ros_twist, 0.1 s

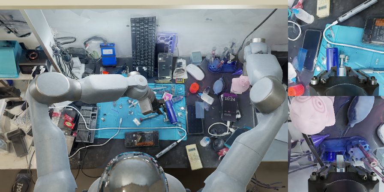R 697 -480 90, 43 2 -90, 4 100 4, 18. L 423 -127 55, -6 -45 -89, -22 88 -43, 20. Camera 14 -15 1269, 38 -1 -93, -1 -100 1

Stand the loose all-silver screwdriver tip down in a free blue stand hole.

right_twist: {linear: {x: 0.018, y: -0.015, z: -0.021}, angular: {x: -0.08, y: -0.04, z: 0.03}}
right_gripper: {position: 0.003}
left_twist: {linear: {x: 0.007, y: 0.007, z: -0.009}, angular: {x: 0.05, y: -0.06, z: -0.11}}
left_gripper: {position: 0.014}
